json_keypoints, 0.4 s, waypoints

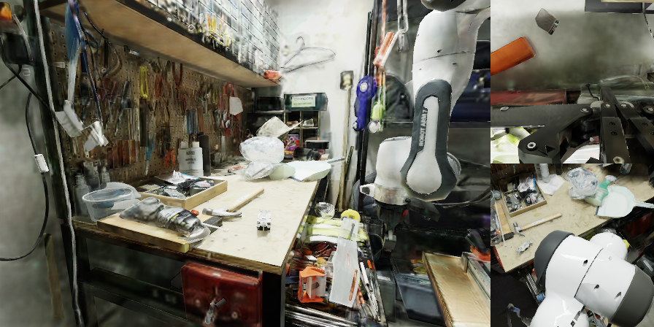R 236 -290 -141, -2 -5 -100, -3 100 -5, 0. Camera 297 484 252, 47 -87 -17, -88 -47 -1
{"arm": {"points": [238.7, -283.7, -20.8, 236.8, -299.5, -140.1, 236.1, -279.6, -141.1]}}

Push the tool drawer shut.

{"arm": {"points": [241.5, -285.8, -46.8, 244.2, -301.5, -166.1, 242.0, -281.6, -167.1]}}
